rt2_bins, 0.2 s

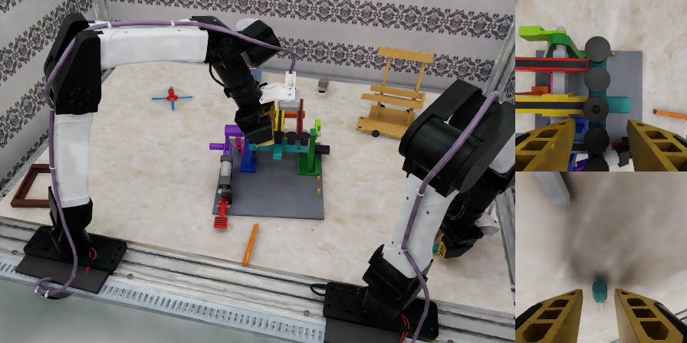R 165 -411 19, -6 17 -98, -86 -50 -3, 29. L 274 -39 160, 5 -44 -89, -99 -15 2, 48. Camera -433 -181 755, 69 17 -70, 23 -97 -1

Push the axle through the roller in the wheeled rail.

0 128 128 128 128 128 128 177 128 130 132 127 128 128 124
